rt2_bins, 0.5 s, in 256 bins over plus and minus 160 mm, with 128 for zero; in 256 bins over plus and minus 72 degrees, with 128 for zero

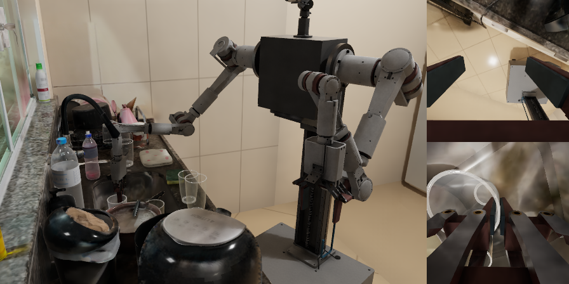R 585 -507 -55, 5 3 -100, -76 -64 -6, 5. L 523 415 258, -1 3 -100, 1 -100 -3, 78. Base. Head -34 49. Camera 1233 818 730, -63 -70 -34, -74 67 0

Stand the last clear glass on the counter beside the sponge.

0 125 129 138 128 129 128 255 128 128 128 128 128 128 0 128 128 128 128 128
